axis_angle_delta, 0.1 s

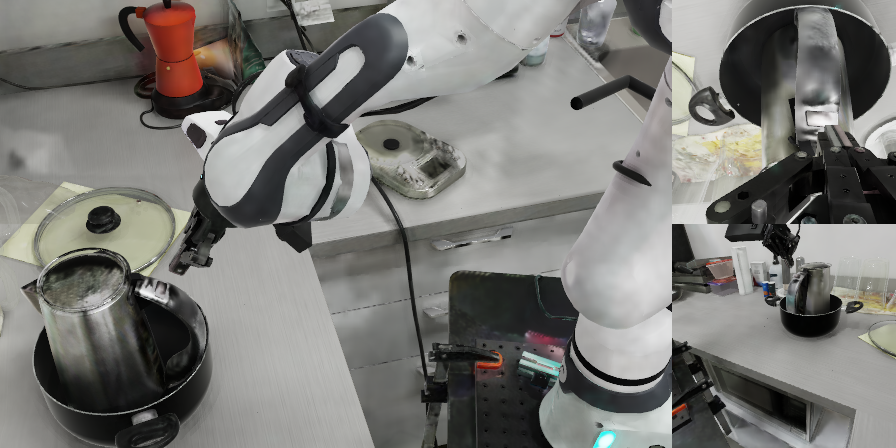R 546 -46 261, 52 7 -85, -14 99 0, 0. Camera 270 659 991, 8 -74 -67, -99 -11 0

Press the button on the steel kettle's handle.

position: 1.6 0.2 -2.5; rotation: 0.35 -0.88 0.32 1.7; gripper: 0.0
